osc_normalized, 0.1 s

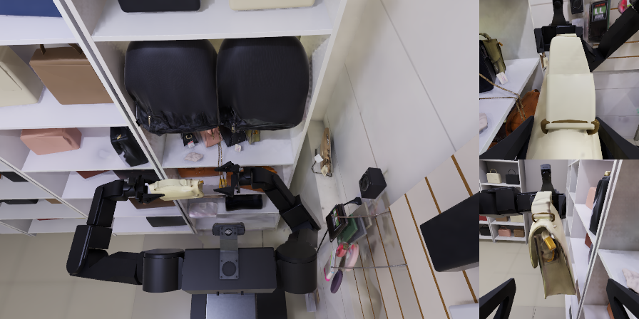R 352 58 468, 2 99 -10, 100 -1 6, 84. L 326 276 459, 6 -100 -8, -99 -6 -9, 53. Camera -140 -46 1446, 51 1 -86, -2 -100 -2

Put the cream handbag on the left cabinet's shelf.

[0.007, -0.035, -0.007, 0.006, 0.007, -0.055, -0.69, -0.012, 0.066, -0.001, 0.020, 0.003, 0.045, 0.77]
